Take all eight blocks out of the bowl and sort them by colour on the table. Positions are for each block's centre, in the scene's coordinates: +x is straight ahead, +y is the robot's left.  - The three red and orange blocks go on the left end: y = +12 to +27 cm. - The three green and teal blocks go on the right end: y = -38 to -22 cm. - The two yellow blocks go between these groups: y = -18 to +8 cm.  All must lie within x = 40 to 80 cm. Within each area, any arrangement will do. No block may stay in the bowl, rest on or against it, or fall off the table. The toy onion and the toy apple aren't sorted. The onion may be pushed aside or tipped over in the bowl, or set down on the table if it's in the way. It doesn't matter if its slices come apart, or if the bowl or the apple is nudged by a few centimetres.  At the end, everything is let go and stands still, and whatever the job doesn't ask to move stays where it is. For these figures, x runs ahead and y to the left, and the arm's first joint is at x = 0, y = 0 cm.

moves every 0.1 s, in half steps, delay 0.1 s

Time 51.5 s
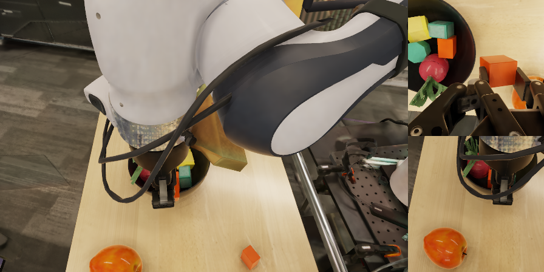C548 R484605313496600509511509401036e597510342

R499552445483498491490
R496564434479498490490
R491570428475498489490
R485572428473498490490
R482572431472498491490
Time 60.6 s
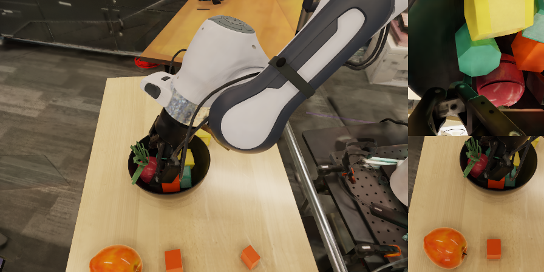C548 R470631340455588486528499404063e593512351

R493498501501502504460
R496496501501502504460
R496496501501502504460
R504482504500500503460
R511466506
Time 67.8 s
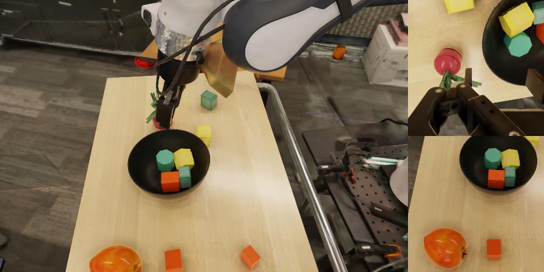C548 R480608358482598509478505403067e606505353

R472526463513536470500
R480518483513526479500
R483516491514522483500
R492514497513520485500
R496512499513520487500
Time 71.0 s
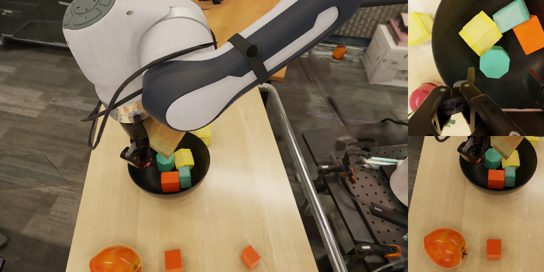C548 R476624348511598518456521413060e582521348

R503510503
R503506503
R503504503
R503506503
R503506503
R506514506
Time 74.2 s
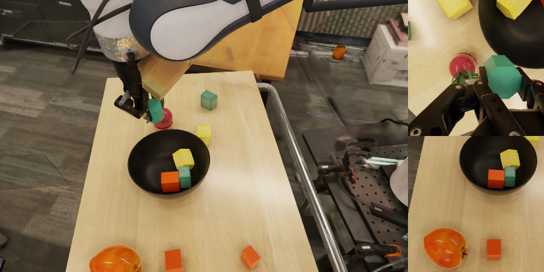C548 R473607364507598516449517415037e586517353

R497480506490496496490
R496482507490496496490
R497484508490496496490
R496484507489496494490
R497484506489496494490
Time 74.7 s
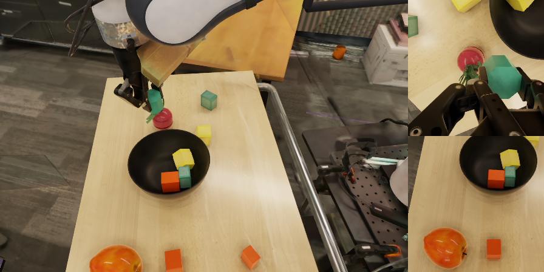C548 R472605368507599515449516416037e586517354

R496484504489496494490
R496486504490496496490
R496488499492496494490
R497488491492496494490
R499490487492496494490
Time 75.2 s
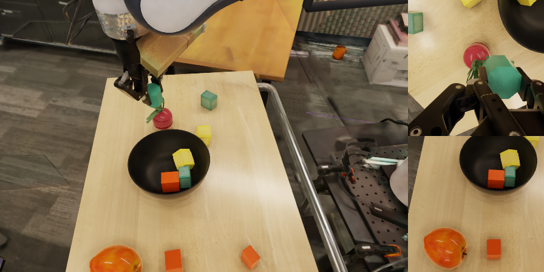C548 R472604371507599514448516416037e586518355

R497490486490496496490
R500490486490496496490
R500490486490496496490
R499490490494496497490
R497494494
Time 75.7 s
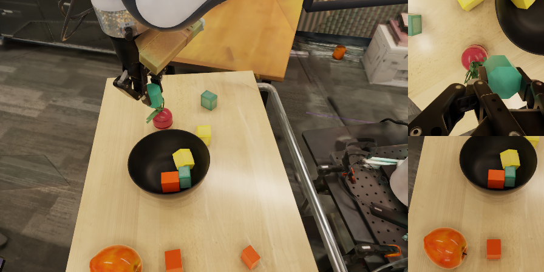C548 R472603370509599511449514415037e585518355

hold
hold
hold
hold
hold
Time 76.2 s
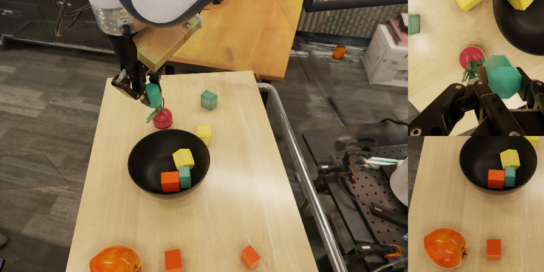C548 R471603369509599510450513414037e584519356

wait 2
R498478518499502501490
R496460535497502500490
R490460561494504500490
R485470579493504501490
R481492592492506500490
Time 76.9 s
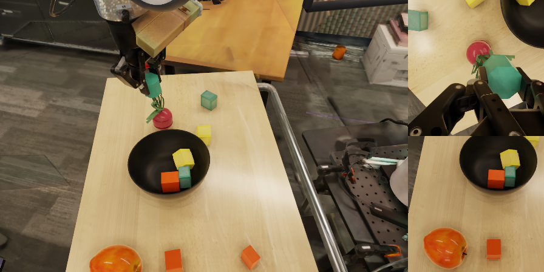C548 R471598375509599509449513415037e584520357

R478510597492506500490
R474528593492506500490
R473538589490504501490
R476554578490504501490
R477564568490506501490
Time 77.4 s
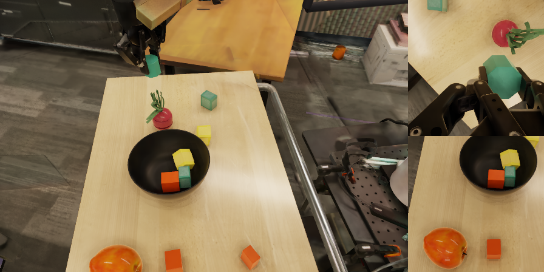C548 R469600392509600504446508416037e580525363

R478576555491506503490
R477584545493506504490
R479592532493506504490
R480596523494506506490
R483596514494506506490
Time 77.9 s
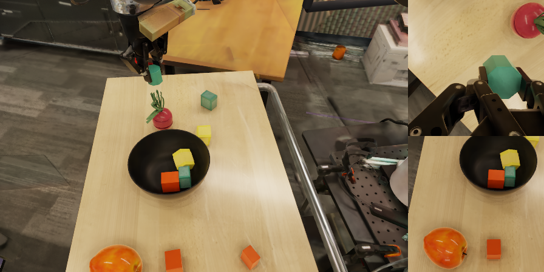C548 R467615401510599499443505418037e575532369

R486596508494506506490
R491584506494504506490
R496572504494504506490
R497554503497502506490
R499540501497502506490
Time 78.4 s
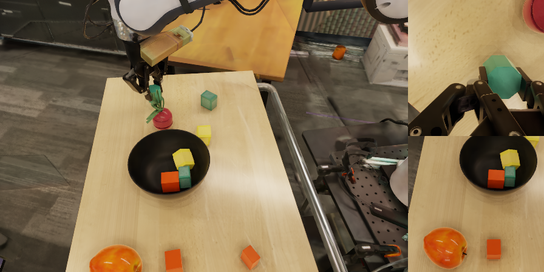C548 R466631402510599495441502419037e572538371

R500528500
R500522500
R500514500499502504516
R500512500499502504516
R500512500499500504516
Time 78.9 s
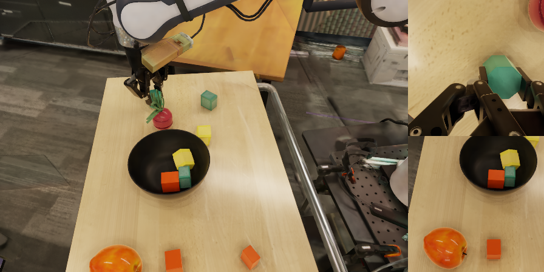C548 R465634402510599495441502419040e571539371

R500510500499500504510
R499480501
R499450501
R500410500497494506500
R501376496496486504500
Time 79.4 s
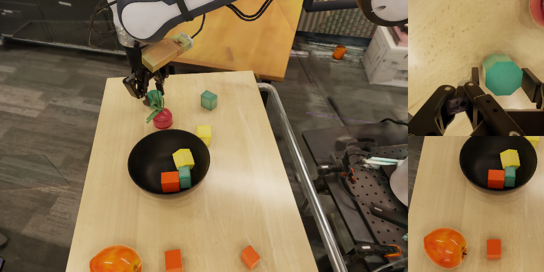C548 R465633403508600495441501419054e571538371

R509358480494480503500
R513356468493476504500
R517380449493474504500
R524404437493476501500
R532434424494476500505
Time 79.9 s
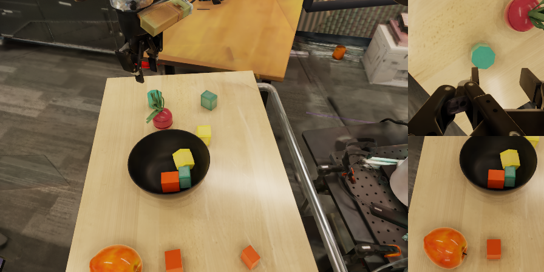C548 R464611399504600494452496412054e576531370

R537456415494476500505
R544474408494476500505
R546484404496476501500
R544490406497476503500
R544494406497476503500
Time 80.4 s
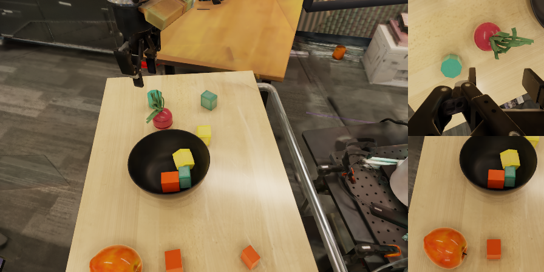C548 R466604384504599490466492406059e581524366

R546496407499476504500
R544498408497476506500
R544498408497476506500
R544498408497476506500
R543498410497476506500
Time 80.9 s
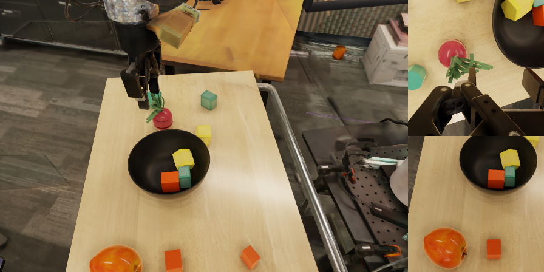C548 R471605366503599488481489402059e586518361

R543500410497476506500
R542504411497478506500
R542510414499478507500
R534508441500484506500
R533514448501486504500
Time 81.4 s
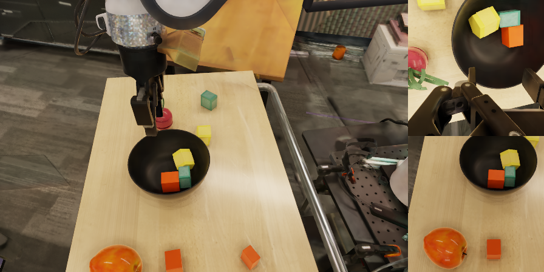C548 R475606349503599485496485401059e591514357

R530518456500488503500
R526520458499488504500
R521514468500492503500
R519516476500492503500
R517514483501494504500
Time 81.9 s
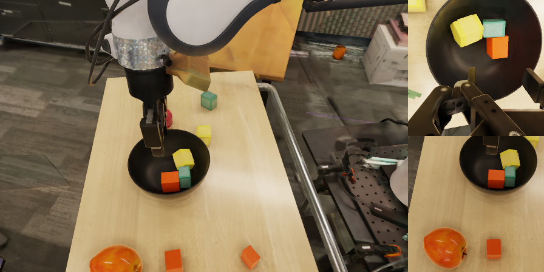C548 R478610342503599485503485401059e592513355

R514516486501494504500
R514516489500494503500
R514514489
R511512489
R510514487500496503500
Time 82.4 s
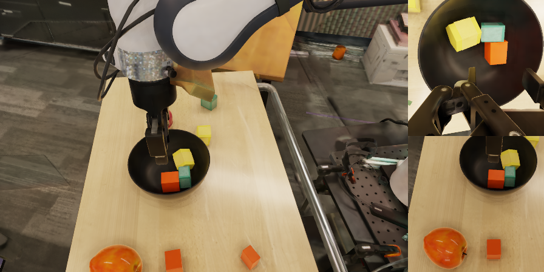C548 R479614340503599484506484401059e592513355

R507512487
R507508490
R506504492
R504502493
R504500493
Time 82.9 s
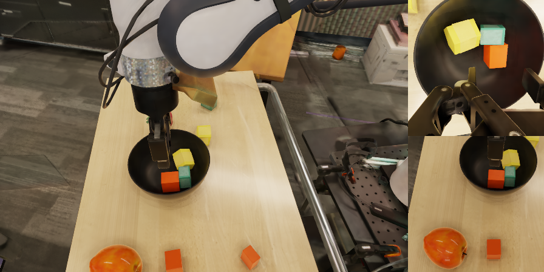C548 R480616339502599484507484402059e592513355

R504500493
R504500493
R504498496
R504496499
R504494501
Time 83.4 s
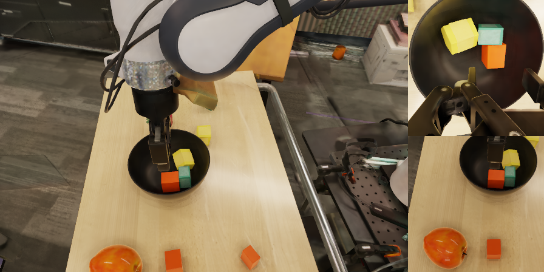C548 R480617338502599484508484402059e592513355

R504494501
R503496503
hold
hold
hold
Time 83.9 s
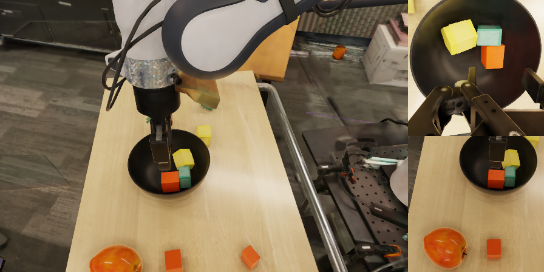C548 R480616338501599485508484402059e593512355

hold
R499524499500498500492
R497548494500496500492
R497560491500496500493
R496564490
R493552490
R490540490
